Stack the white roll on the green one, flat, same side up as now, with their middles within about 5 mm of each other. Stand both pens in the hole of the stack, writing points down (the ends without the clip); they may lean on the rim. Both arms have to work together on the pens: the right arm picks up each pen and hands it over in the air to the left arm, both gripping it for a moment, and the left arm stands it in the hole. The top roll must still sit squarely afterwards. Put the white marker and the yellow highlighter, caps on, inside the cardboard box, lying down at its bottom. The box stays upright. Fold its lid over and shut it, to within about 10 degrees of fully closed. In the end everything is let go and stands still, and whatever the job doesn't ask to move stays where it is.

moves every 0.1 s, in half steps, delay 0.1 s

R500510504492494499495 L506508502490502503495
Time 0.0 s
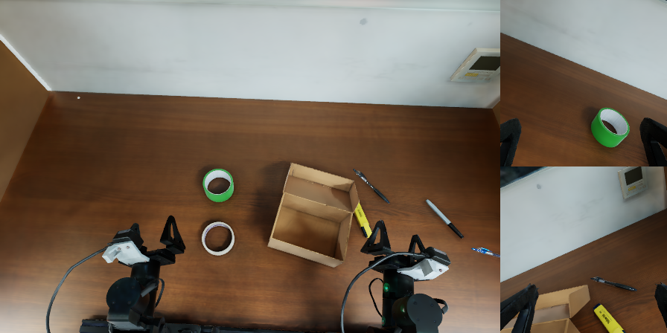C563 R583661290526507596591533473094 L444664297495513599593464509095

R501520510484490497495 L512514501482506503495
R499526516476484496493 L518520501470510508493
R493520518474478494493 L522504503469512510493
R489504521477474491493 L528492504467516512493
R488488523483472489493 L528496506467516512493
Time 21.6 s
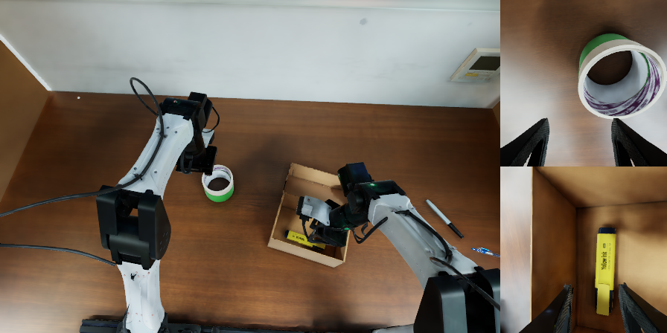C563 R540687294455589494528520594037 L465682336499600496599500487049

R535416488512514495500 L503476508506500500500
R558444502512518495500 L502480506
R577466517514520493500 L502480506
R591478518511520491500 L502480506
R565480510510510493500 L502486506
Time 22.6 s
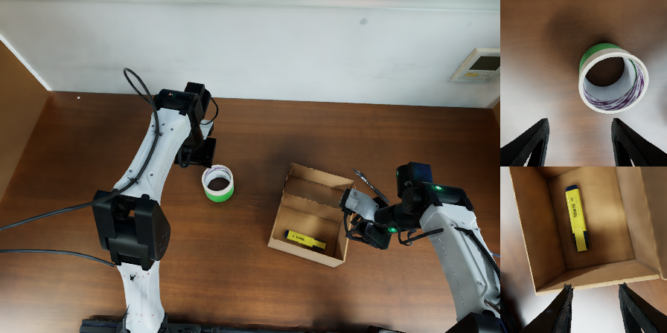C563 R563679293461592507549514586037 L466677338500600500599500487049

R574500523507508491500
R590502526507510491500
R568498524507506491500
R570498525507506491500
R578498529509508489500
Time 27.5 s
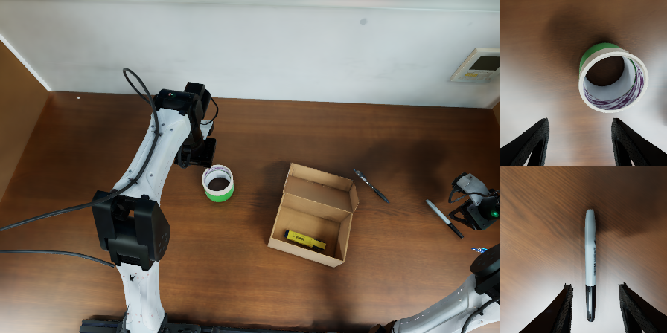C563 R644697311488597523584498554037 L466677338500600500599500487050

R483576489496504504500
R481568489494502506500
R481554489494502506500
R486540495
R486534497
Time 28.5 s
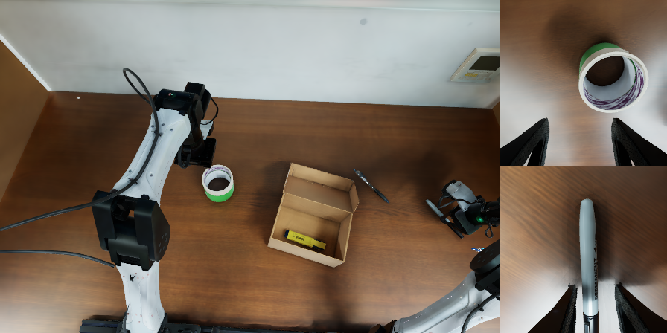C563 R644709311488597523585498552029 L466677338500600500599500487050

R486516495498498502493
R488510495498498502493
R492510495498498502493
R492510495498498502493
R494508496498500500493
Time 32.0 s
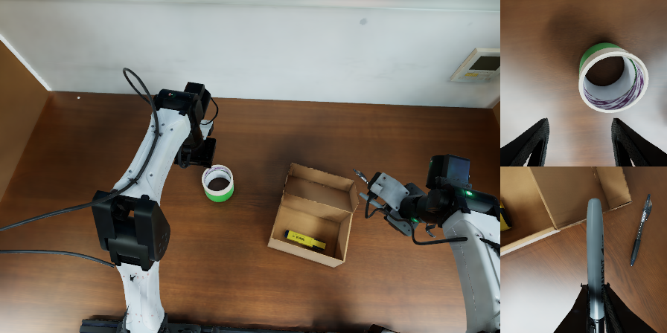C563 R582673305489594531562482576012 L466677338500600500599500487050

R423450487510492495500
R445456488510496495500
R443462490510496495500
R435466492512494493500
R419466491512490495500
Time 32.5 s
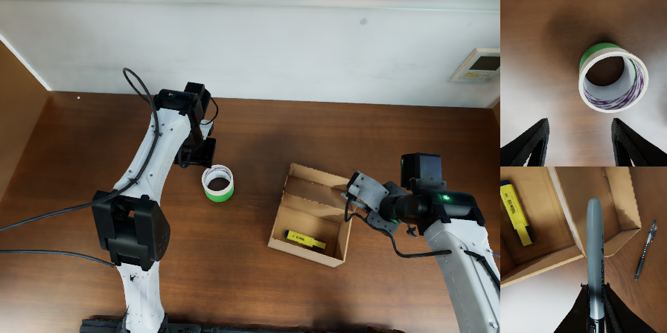C563 R568668304489594533556478580012 L466677338500600500599500487050

R445470490510496495500
R450488495512496495500
R442502500514494495500
R432510501514490495500
R452504497510494495500
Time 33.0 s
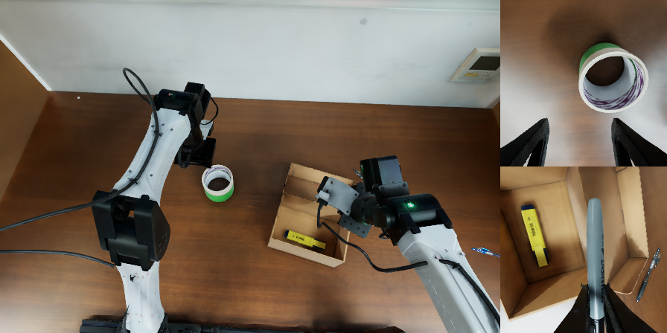C563 R553669304489593536547473584012 L466677338500600500599500487050

R470510500510496495500
R478518503510498495500
R480524501506496496500
R484522501506496498500
R486518503504498498500
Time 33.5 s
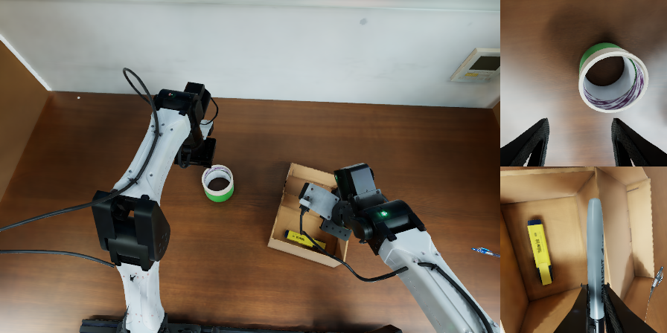C563 R546673304489591539542469585012 L466677338500600500599500487050

R488516499504498498500
R488512501
R490510501504498498500
R488510501
R488510501504496498500
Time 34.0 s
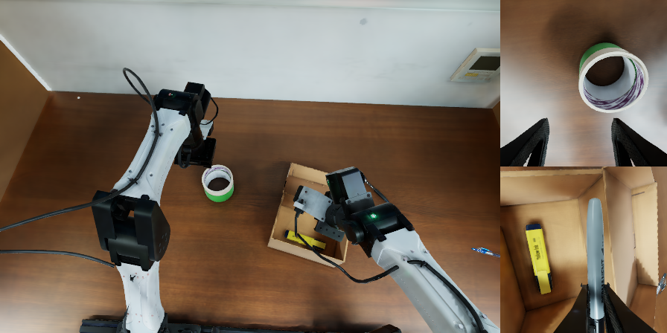C563 R544677305489591540540467585012 L466677338500600500599500487050

R492506499
R496502498
R496498500
R496496500
R496496500
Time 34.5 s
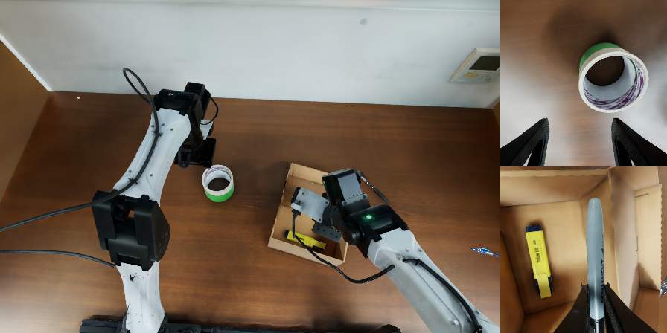C563 R543679305489591540539467586012 L466677338500600500599500487050

R496496500
R498496498
R500496498
R500494500
R498492502
R498492500
R500494500
R500494502
R500494502
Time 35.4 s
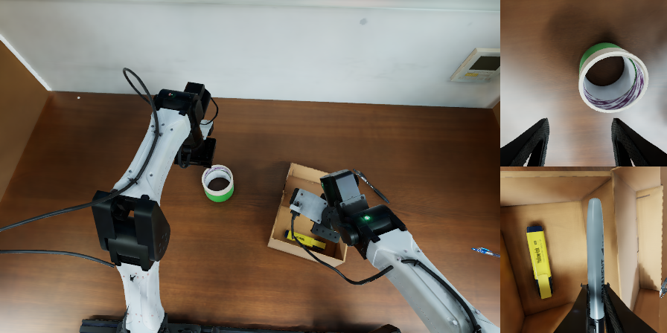C563 R543679305489591541539466586012 L466677338500600500599500487050

hold
hold
R500516498498500502500
R500536498494498502500
R499566492490498503500
R499588490486496505500
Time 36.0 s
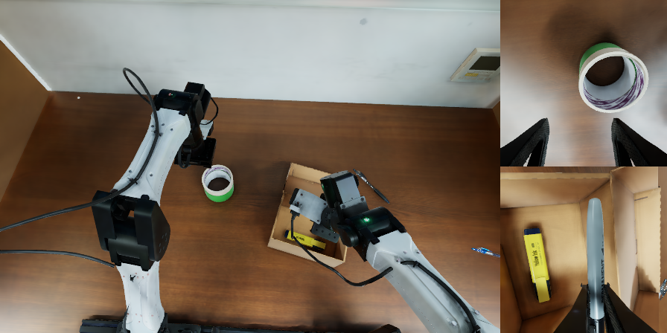C563 R542681306489590543539464585012 L466677338500600500599500487050

R501578486482496503500
R503578484482496503500
R499568492488496503500
R501566488488498503500
R503564486486498501500
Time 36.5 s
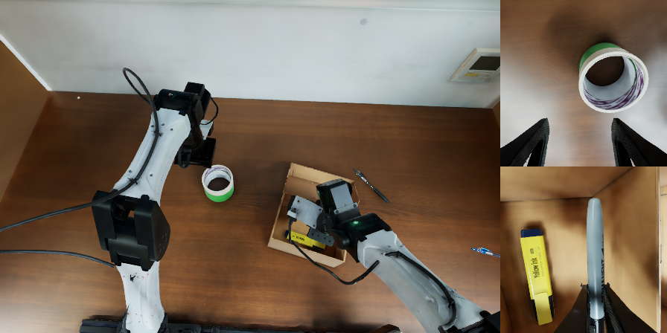C563 R542693305487591540538468587012 L466677338500600500599500487050

R503556490490498503500
R503552492490500503500
R503548488490500501500
R503538490490500501500
R503536490490500501500
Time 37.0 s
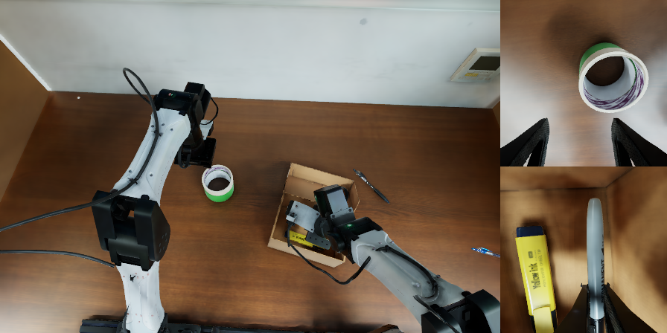C563 R542700305486591539538469587012 L466677338500600500599500487050

R503536490492500501500
R503538490492500501500
R503538488490500501500
R503534490490500501500
R503528490490500501500
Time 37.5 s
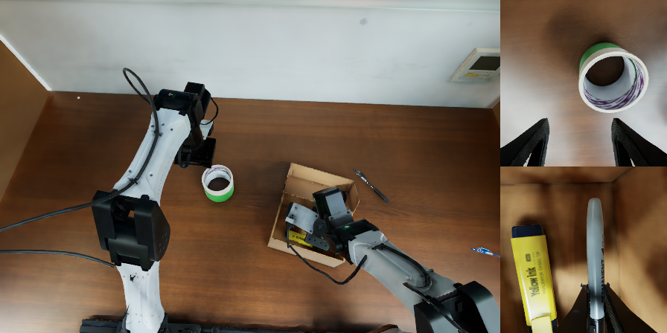C563 R542703305486591539538469587012 L466677338500600500599500487050

R503524490492498501500
R503522492492498501500
R503520490492500501500
R503520492492500501500
R501516492492500501500
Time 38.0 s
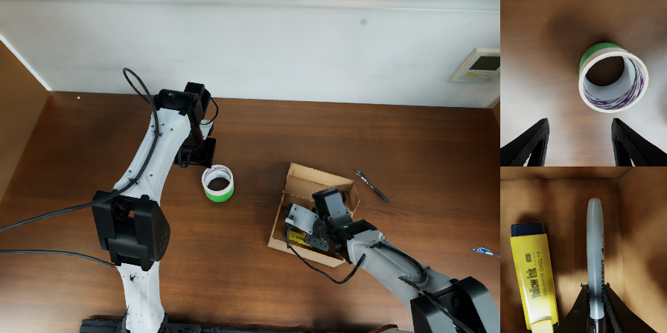C563 R542705304486592537537470588012 L466677338500600500599500487050

R502510494
R500504498
hold
hold
hold
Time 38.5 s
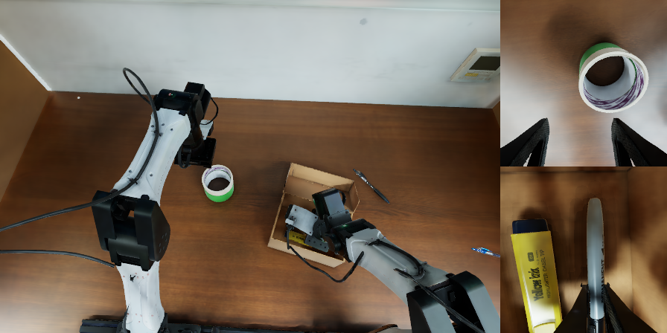C563 R542707303486593535537472588012 L466677338500600500599500487050

hold
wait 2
R500498504
R500496504
R500496504502500502514
R498496504502500502513
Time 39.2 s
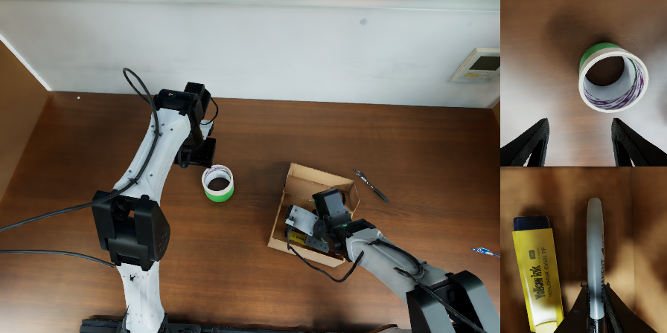C563 R542707303486593534537473589014 L466677338500600500599500487050

R498496504502500502507
R498496504
R498496504
R498496504
R498476506
R497454508
R495416514
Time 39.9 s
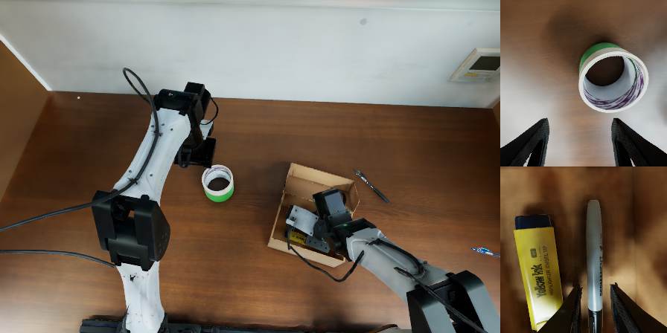C563 R543707302486594532537475589024 L466677338500600500599500487050

R492384525510500501500
R494358524512500503512
R497348518510502503512
R514354531506508502505
R531360550500516502500
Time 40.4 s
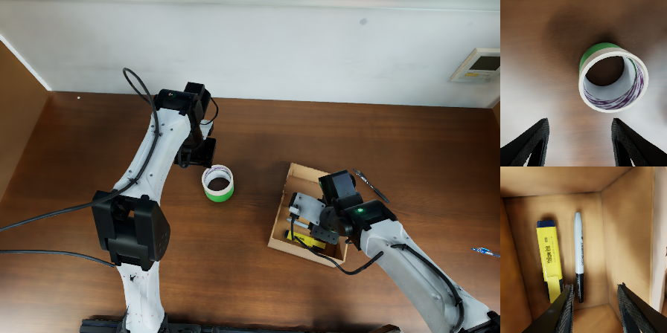C563 R543684303487595530538477590035 L466677338500600500599500487050

R552404557498520500500
R562450554494518500500
R569486539486516497500
R550494527488510499500
R550496531492508499500
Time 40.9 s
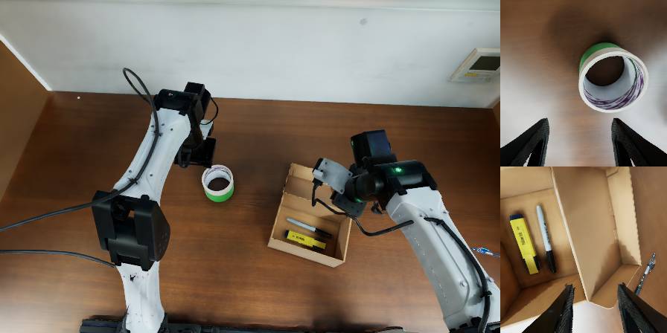C563 R555668314492596528550480584035 L466677338500600500599500487050

R558500528492508499500
R572506533490510499500
R556508524490508499500
R554512524492506499500
R558514526490508499500
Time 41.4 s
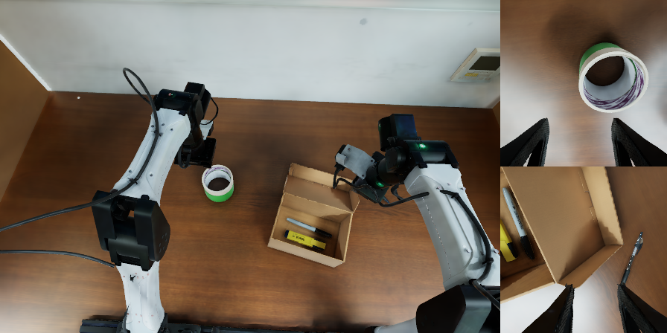C563 R568668320495597523557484580035 L466677338500600500599500487050

R572520529488510499500
R556518522490508499500
R553524520490508499500
R555528520490508499500
R568538526488512499500
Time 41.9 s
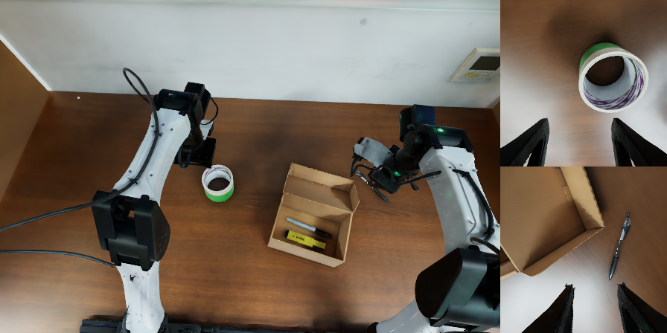C563 R581672326497598517563489576035 L466677338500600500599500487050

R553534516488510499500
R547544515488510497500
R545552515488512497500
R551562517486516495500
R543554509486514495500
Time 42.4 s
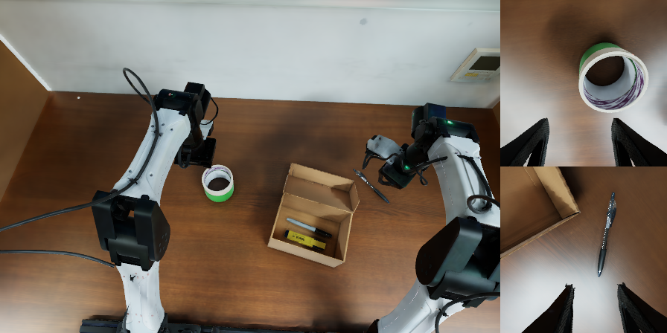C563 R592680330497599510570495572035 L466677338500600500599500487050

R530550506490512495500
R520544507492512495500
R518544507494512494500
R516544503492512495500
R514538501494510494500
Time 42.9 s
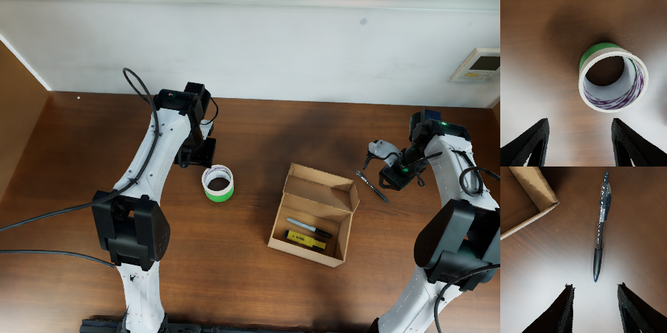C563 R596690331498600505574499568035 L466677338500600500599500487050

R512534499494508496500
R512532497494508496500
R512534493492508497500
R510534493492508497500
R510534493492508497500
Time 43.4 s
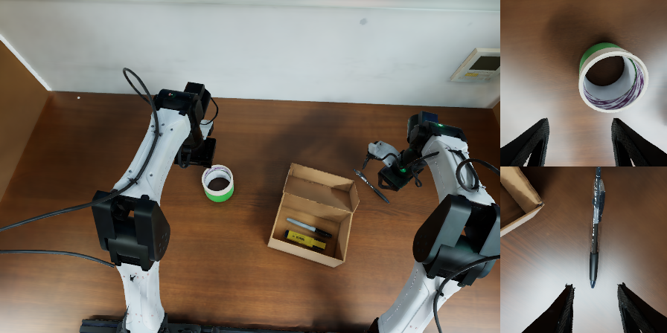C563 R597693332498600504576499565035 L466677338500600500599500487050

R510530493492506497500
R508526493492506497500
R508520493494504496500
R508516495496504496500
R508514495496504496500
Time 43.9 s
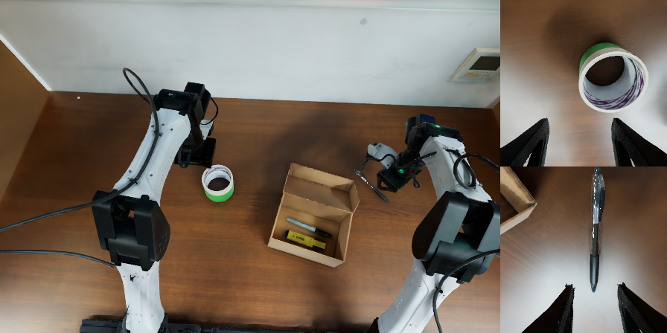C563 R597696332498600502577500564035 L466677338500600500599500487050

R506514496496504496500
R506512496496502496500
R504510496
R502506496
R500504498
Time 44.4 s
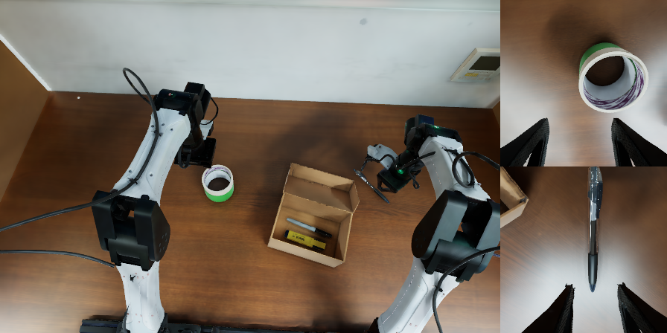C563 R598697332500600501578500563035 L466677338500600500599500487050

R498504496
R498504496
R498504496
R498502496
R498502496
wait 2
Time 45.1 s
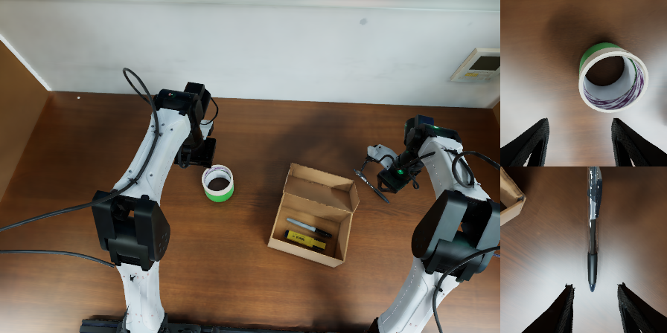C563 R598698331500600500578500563035 L466677338500600500599500487050

hold
hold
R500516498500502500500
R502532496
R501550492500504500500
R503560492
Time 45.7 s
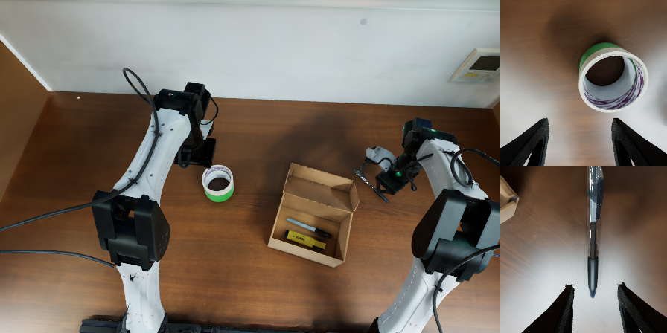C563 R598701331501600501578499563035 L466677338500600500599500487050

R501552490
R501538492
R502524496
R504520500
R502514498498504500495
